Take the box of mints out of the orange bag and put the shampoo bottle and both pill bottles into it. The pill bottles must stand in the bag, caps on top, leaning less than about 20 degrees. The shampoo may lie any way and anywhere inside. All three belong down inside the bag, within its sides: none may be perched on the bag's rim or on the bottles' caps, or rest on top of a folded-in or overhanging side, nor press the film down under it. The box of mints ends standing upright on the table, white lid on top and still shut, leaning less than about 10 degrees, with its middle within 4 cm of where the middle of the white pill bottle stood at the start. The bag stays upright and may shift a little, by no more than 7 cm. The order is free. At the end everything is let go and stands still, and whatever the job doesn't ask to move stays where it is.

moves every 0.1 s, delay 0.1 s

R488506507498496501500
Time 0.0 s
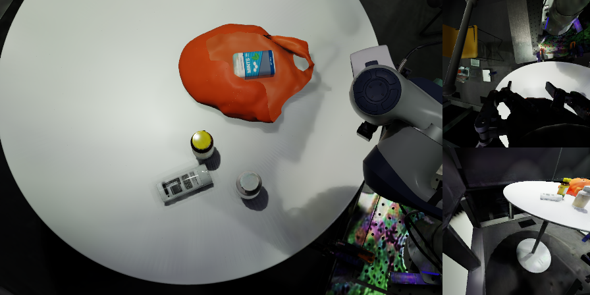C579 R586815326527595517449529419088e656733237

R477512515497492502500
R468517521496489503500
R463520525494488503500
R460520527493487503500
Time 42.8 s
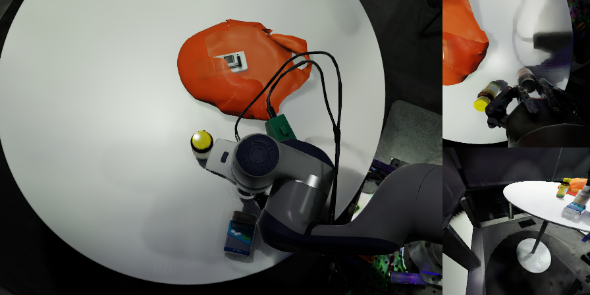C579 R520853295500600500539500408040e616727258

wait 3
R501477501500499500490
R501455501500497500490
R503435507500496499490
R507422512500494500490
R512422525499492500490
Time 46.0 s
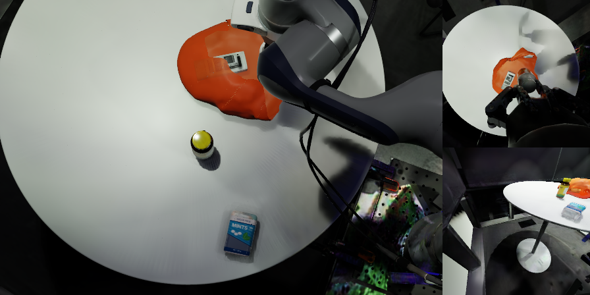C579 R534822359501600503555502417040e613729271

R500497503496496501490
R500497500496496501490
R499497498496497501490
R499497496496497502490
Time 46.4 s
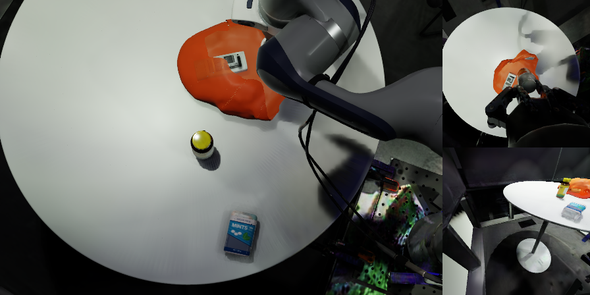C579 R534822361502600503556502417040e612729272

R499497496496497502490
R499497495496497502490
R499497496497498502490
R498498497498498502490
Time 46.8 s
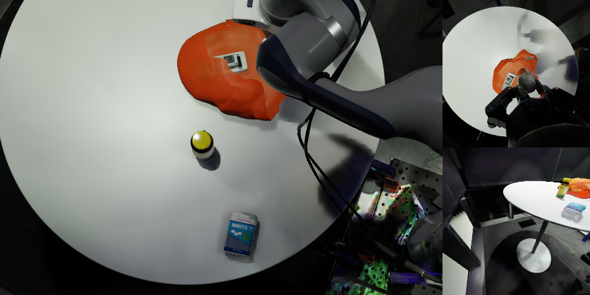C579 R535822360501600502557500418040e612729272

R498499497
R499499497
R499500497
hold
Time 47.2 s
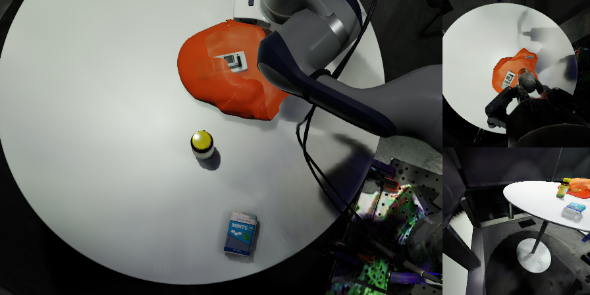C579 R534821360500600500559500419040e612729272

hold
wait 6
R499514500
R497529501
R496536502
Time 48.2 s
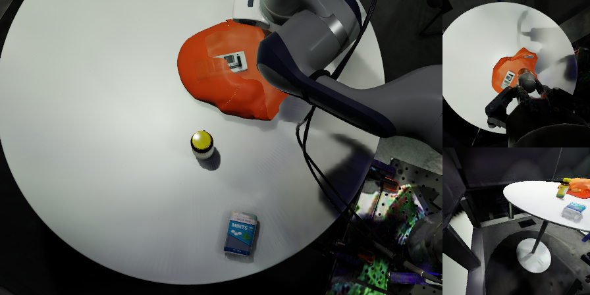C579 R534823359500600500559500419040e612729272

R494545501
R492550499
R492545498
R494542499
